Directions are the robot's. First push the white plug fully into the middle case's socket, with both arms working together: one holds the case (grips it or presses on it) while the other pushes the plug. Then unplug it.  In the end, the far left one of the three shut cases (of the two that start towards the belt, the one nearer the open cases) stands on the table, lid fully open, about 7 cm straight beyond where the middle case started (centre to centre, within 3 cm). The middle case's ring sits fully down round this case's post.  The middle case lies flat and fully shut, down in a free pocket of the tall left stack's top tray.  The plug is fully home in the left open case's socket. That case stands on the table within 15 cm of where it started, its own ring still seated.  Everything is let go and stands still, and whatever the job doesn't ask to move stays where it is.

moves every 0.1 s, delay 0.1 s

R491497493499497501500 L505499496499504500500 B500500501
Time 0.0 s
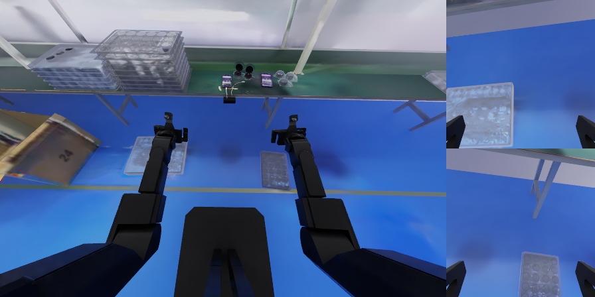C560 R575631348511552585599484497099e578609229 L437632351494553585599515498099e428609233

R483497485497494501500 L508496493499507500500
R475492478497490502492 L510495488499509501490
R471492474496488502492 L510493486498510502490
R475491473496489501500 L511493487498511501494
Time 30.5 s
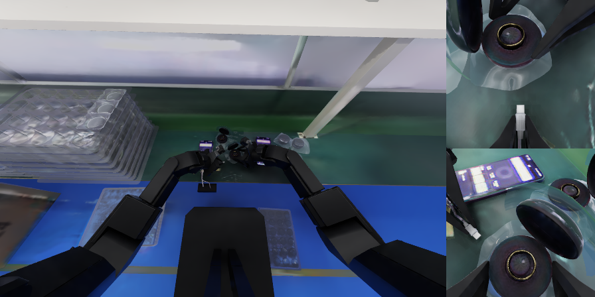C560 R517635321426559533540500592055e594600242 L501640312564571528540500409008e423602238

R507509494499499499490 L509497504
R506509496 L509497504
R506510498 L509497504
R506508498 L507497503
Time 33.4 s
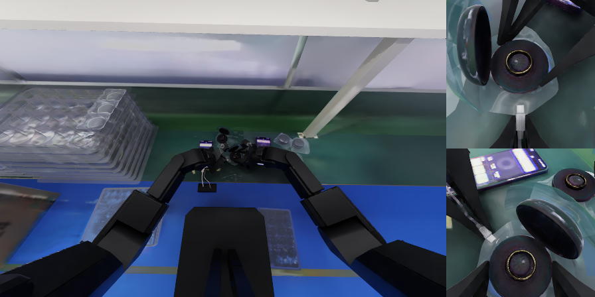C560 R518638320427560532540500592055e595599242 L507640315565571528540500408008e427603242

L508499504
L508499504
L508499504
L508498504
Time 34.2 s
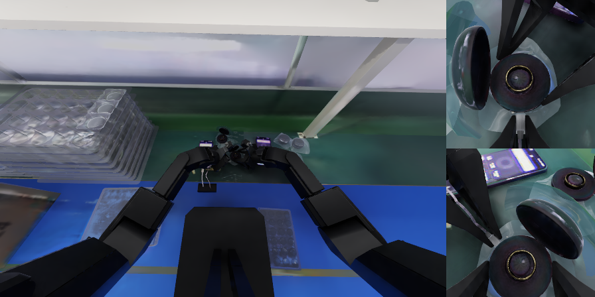C560 R518638320427560532540500592055e595599243 L510640317564571528540500408008e430604244

L506499502
L506499502
L505499502
L505498502
L505499502
L505499502
L505499502
L505499502
L505499502
L505499502
L502498500
L499498498
L497498497
L494498497
L491499496
L491499495
L489500494
L487500494
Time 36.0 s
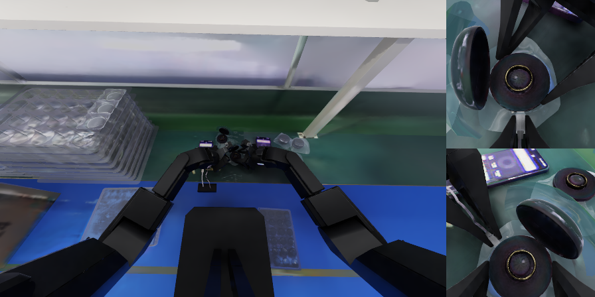C560 R518638320427560531539500592055e595599243 L510640316565571528539501408008e429604244

L488500495
L488500495
L487500495
L488500495
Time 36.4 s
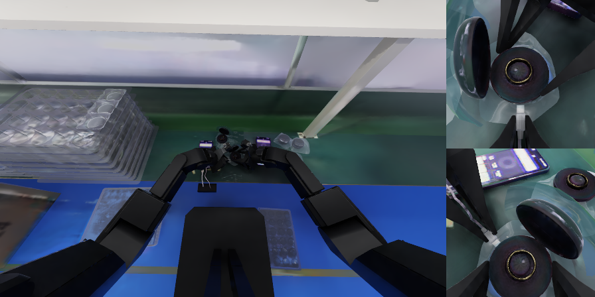C560 R518638320426560531539500592055e595599243 L507640315565571528539501408008e428604243

L490500496
L493499497
L493500497
L493500497
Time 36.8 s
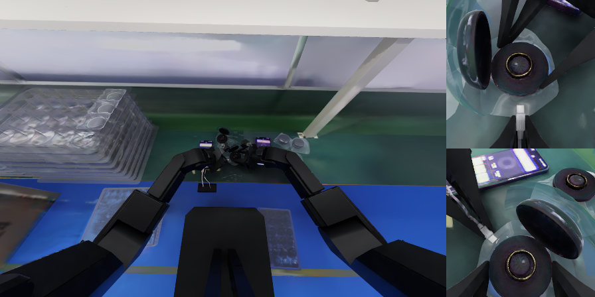C560 R518638320427560531539500592055e595599243 L507639315565571528539501408008e427603242

L493501497
L495501497
L498500498
hold
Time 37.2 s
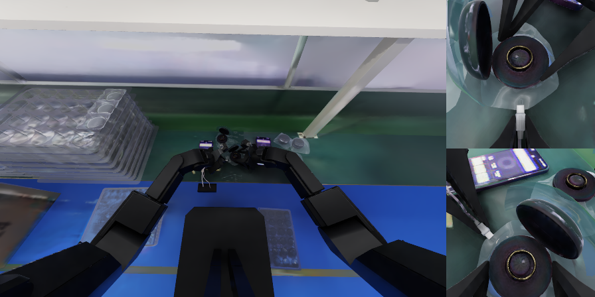C560 R518638320427560531539500592055e595599243 L505640314564571528540500408008e426603241

hold
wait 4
R502497499 L495496498
R504493498 L491493496
R504486497 L481489493
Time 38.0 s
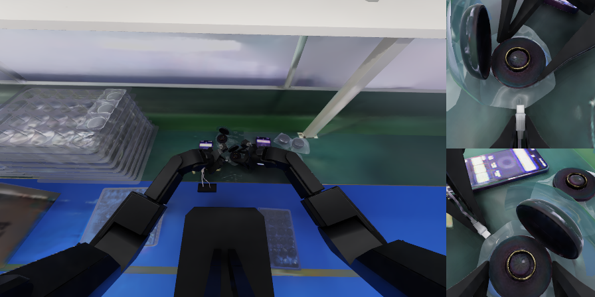C560 R518638320427561531539501592055e595599242 L504638313565571528540500408008e424602240

R505481497 L476487490
R519484493 L470490489
R530488488 L469493489
R540496483 L473497490
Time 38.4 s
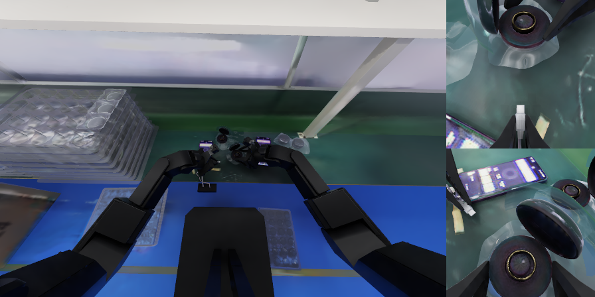C560 R522632318426560531539501592055e599598239 L493635309565571528540500408008e416600235

R541499482 L478498492
R536498484 L483498493
R535497484 L485499495
R536497484 L487500495
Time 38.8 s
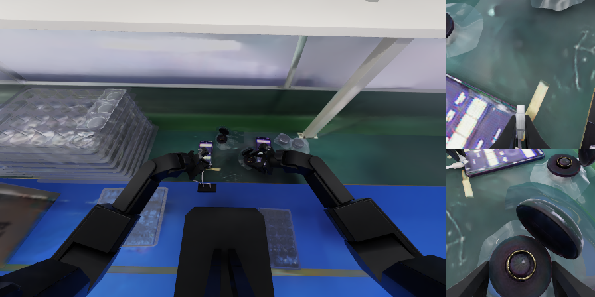C560 R536632311426560531539501592055e609592232 L485634306565571528540500408008e410597231

R536498484 L489499496
R537499484 L493499497
R536498484 L495499499
R536499483 L497499499
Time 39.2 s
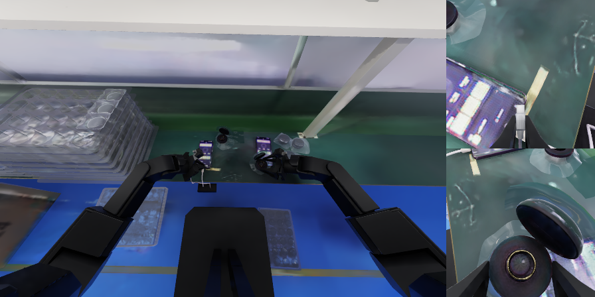C560 R551632304426559531539501592055e618586225 L481634305564571528540500408008e407595229

R535500485 L498499499
R531501487
R527503489
R523503491
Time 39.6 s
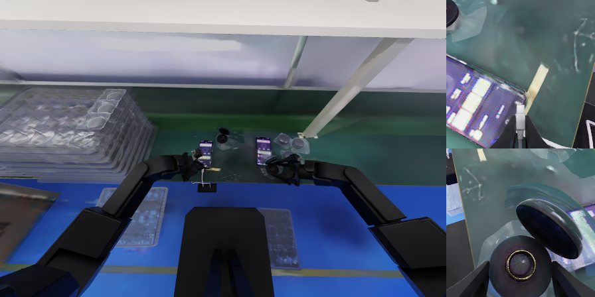C560 R559631300425559531539500592055e623581220 L481634305564571528540500408008e407595229

R520504492
R517507494
R513509495
R510508496
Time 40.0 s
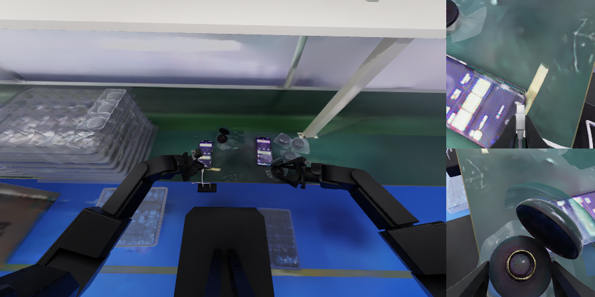C560 R564633298426559531539500592055e625578219 L481634305564571528540500408008e407595229

R507508496
R506509496
R504509496
R503509497
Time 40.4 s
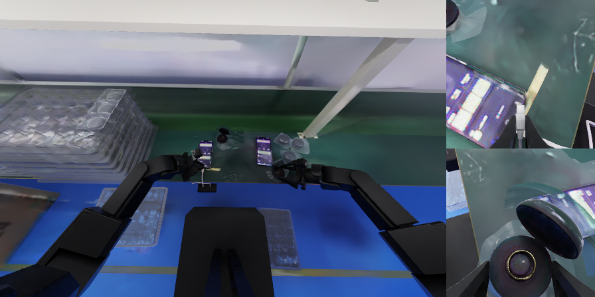C560 R565635298426559532539499592055e625578219 L481634305564571528540500408008e407595229

R502508498
R502506499
R501503499
R499502498
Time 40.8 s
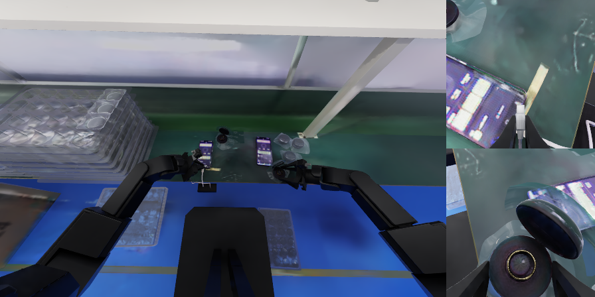C560 R566636298427560532540500592055e625578219 L481634305564571528540500408008e407595229

R499502499
hold
R499502499
R499501498
R498501499
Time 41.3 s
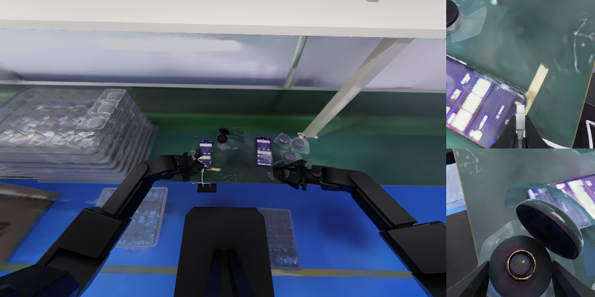C560 R567636298427560532540500592055e625579219 L481634305564571528540500408008e407595229

hold
hold
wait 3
R500501500
R500503500
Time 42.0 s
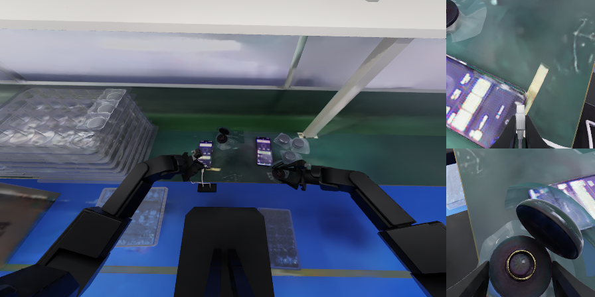C560 R566637298427560531539500592055e625579219 L481634305564571528540500408008e407595229

R500503500
R500504500
R500502500501500500517
R500500501500500500517
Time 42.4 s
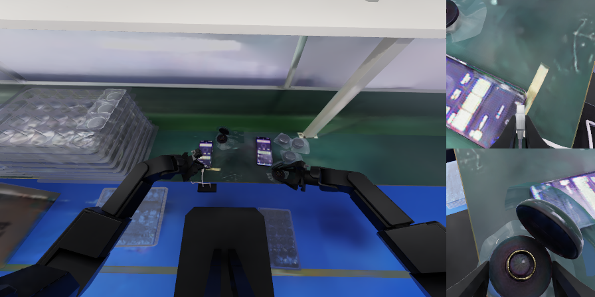C560 R566638297427560531539500592057e624579219 L481634305564571528540500408008e407595229

R500500500500500500514
hold
hold
hold
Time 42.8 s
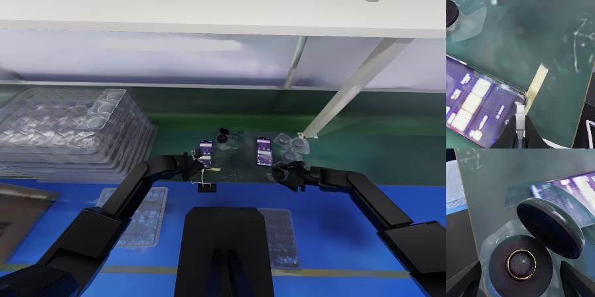C560 R566638297427560531539500592071e625578218 L481634305564571528540500408008e407595229

hold
R505495498
R509491496
R515480496
R521474493500501498500
R515458499501505497500
R502447504502508498500
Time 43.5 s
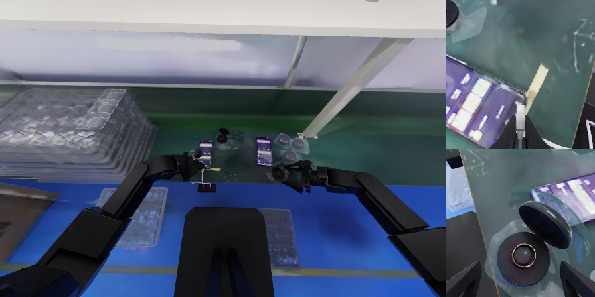C560 R571630296428561534544503590071e627575215 L481634305564571528540500408008e407595229

R482451508503509499500
R471461511503510499500
R463475514503509501500
R457485515503508503500
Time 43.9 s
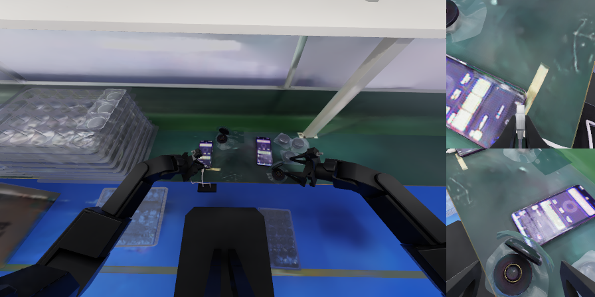C560 R564617301437563546559500581071e626576212 L481634305564571528540500408008e407595229

R460491518502509502500
R475489513503505501500
R475489512503505502500
R474495515502508499500
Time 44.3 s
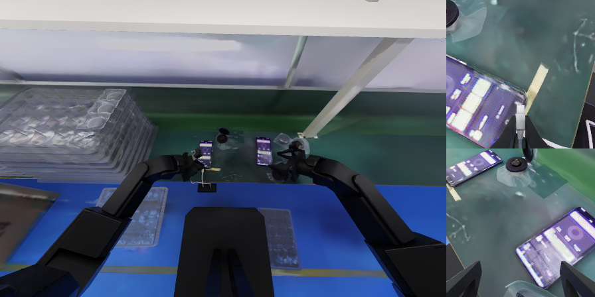C560 R553617308444563554569500572071e613589213 L481634305564571528540500408008e407595229

R461492519503509502500
R469489512503504503500
R475493512502505501500
R478498517501509498500
